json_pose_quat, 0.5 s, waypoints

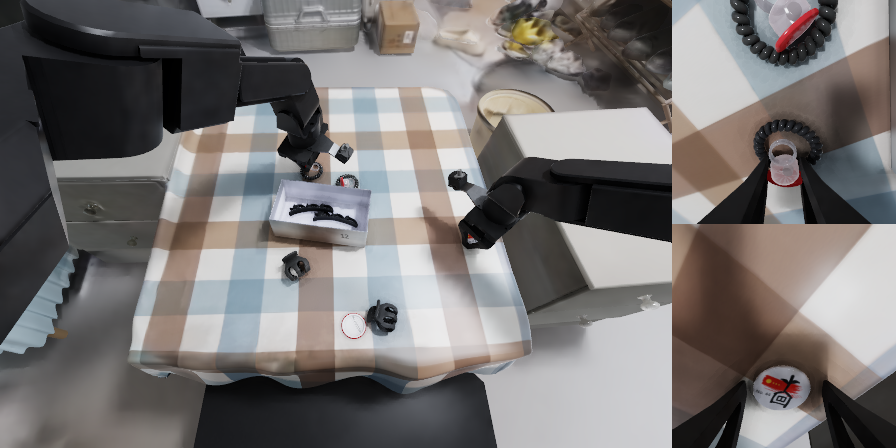R 497 -258 13, -1 0 -100, 65 -76 -1, 59. L 666 91 25, 11 -3 -99, -90 43 -11, 24. Base. Camera 216 24 545, 49 0 -87, 1 -100 0
{"right": {"position": [0.497, -0.258, 0.013], "rotation": [0.003, -0.938, -0.347, 0.002], "gripper": 0.059}, "left": {"position": [0.666, 0.091, 0.025], "rotation": [0.039, -0.533, 0.844, -0.042], "gripper": 0.024}, "base": [0.000, 0.000, 0.000]}

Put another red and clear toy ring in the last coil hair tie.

{"right": {"position": [0.497, -0.258, 0.012], "rotation": [0.002, -0.938, -0.348, 0.000], "gripper": 0.021}, "left": {"position": [0.668, 0.090, 0.024], "rotation": [0.042, -0.533, 0.844, -0.045], "gripper": 0.039}}
